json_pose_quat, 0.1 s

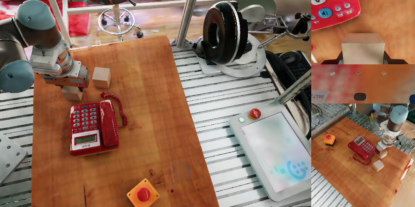R 329 210 44, 0 0 -100, -95 31 0, 59. Camera 479 -278 817, 17 42 -89, 97 -23 8
{"arm": {"position": [0.329, 0.210, 0.044], "rotation": [0.001, -0.588, 0.809, 0.001], "gripper": 0.059}}

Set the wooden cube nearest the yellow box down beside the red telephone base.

{"arm": {"gripper": 0.084}}
